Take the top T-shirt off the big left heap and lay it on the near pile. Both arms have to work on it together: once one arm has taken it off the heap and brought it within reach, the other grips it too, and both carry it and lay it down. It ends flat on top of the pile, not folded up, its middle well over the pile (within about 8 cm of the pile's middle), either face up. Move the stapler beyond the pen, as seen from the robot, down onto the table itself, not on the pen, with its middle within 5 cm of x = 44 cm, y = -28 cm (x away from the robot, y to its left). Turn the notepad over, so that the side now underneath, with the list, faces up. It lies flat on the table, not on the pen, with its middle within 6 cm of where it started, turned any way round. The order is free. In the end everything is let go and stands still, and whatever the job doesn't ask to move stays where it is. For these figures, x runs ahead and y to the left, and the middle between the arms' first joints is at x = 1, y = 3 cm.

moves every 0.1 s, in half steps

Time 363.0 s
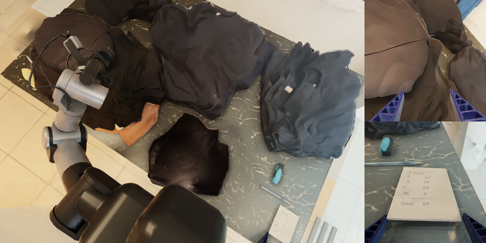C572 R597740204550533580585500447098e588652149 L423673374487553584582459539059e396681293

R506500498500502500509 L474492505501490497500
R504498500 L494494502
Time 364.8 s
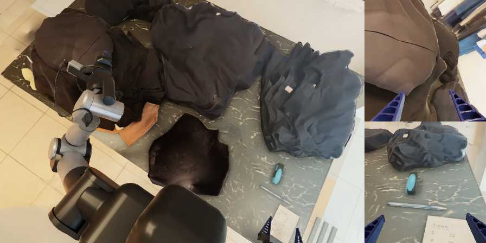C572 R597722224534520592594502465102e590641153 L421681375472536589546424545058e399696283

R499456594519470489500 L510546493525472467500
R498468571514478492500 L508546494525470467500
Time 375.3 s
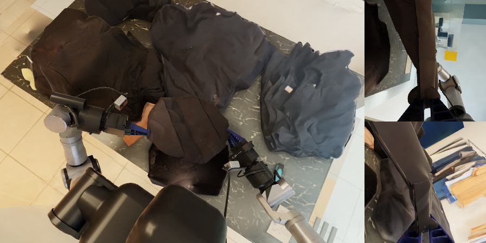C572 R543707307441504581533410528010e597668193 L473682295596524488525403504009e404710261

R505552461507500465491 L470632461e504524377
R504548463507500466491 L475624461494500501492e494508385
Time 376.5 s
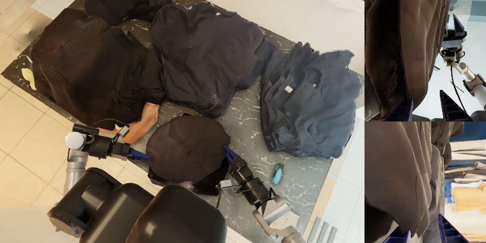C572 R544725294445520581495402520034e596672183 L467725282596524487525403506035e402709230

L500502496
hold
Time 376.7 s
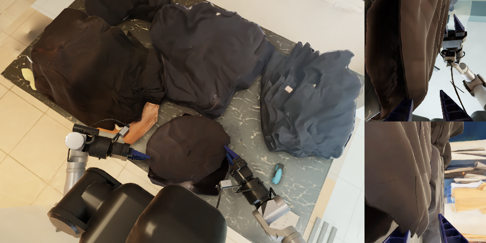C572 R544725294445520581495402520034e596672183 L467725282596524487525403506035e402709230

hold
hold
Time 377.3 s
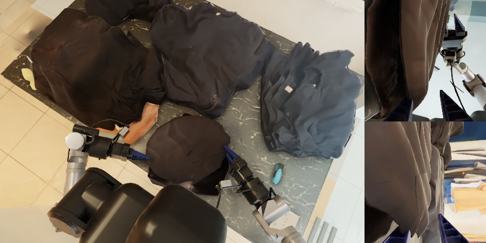C572 R544725294445520581495402520034e596672183 L467725281596524487525404507035e402709230

hold
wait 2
R512498482 L476498504
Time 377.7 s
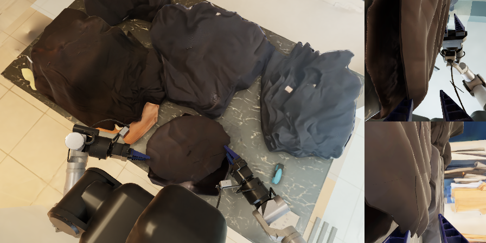C572 R544725294445519581495402520034e596671182 L466725281596524487525403507035e402709230

R524498466 L451496508
R540500437 L428478514501500502515e437458512
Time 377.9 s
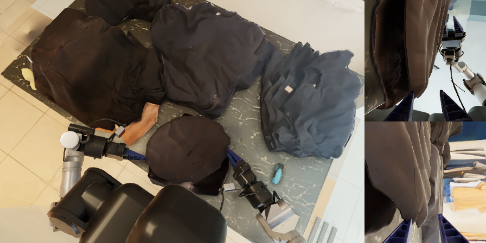C572 R548724289445519581495402519034e597668179 L460723282596524486525403506038e398706231

R550498420 L419456513501500502515e425444513
R549480422497500499516 L439460509499498503519
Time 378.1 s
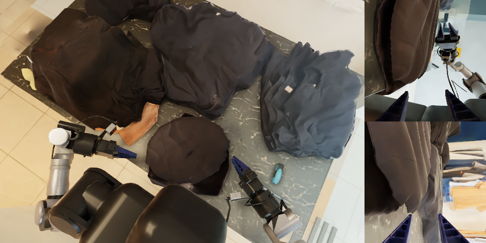C572 R553723281445519581495402519038e597662175 L453719283596524486525403507051e391701232

R543460434497500499516 L464464507501498502512
R525456457500500500518 L483480505500500500506e464462502
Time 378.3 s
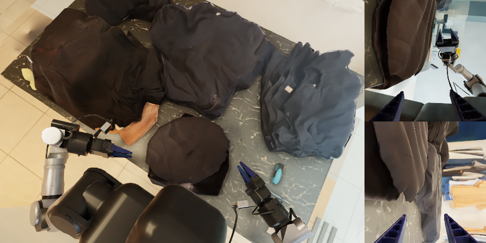C572 R557718275445520581494402520051e597655170 L450715284596524487525403506060e388699232

R514466472500500500511 L493494503e463460501
R503482488499500503506 L497504499
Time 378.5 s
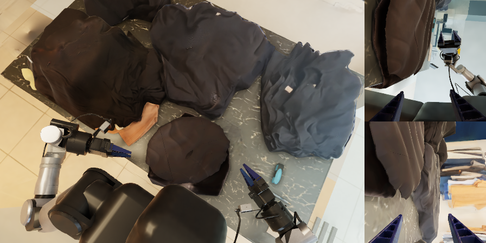C572 R559715273445519581495402520059e597652169 L449715284596524487525403507060e385695233

R500496496
hold
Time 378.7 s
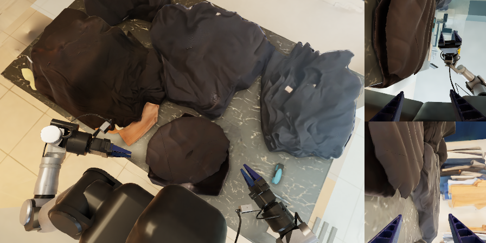C572 R559715273445519581495402520059e597652168 L449715284596524486525403507060e385695233

hold
hold
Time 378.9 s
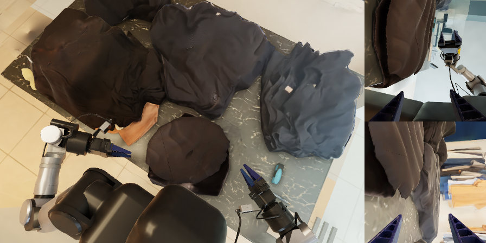C572 R559715273445519581495402520059e597652168 L449715284596524486525403507060e385695233

hold
hold
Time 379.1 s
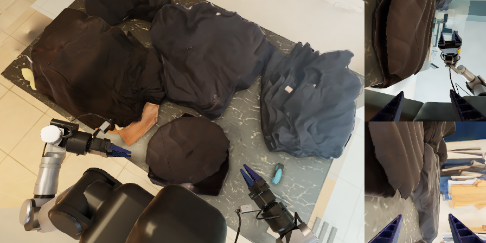C572 R559715273445519581495402520059e597652168 L449715284596524487525403507060e385695233

hold
hold
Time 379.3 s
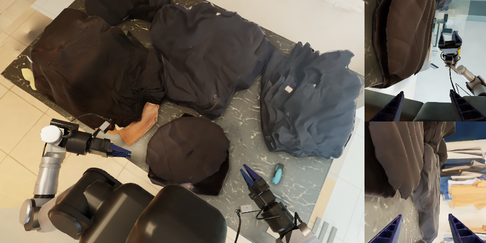C572 R559715272445519581495402520059e597652168 L449715284596524487525403507060e385695233

hold
hold
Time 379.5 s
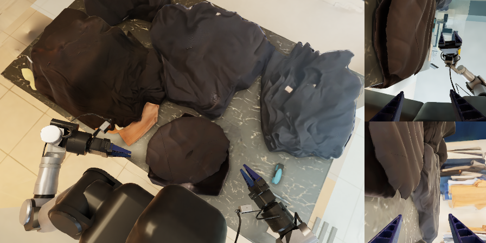C572 R559715272445519581495402520059e597651168 L449715284596524487525403507060e385695233

hold
hold
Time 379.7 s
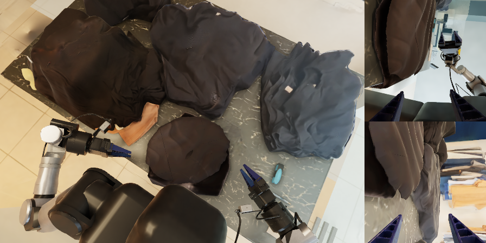C572 R559715272445519581495402520059e597651168 L449715284596524487525403507060e385695233

done
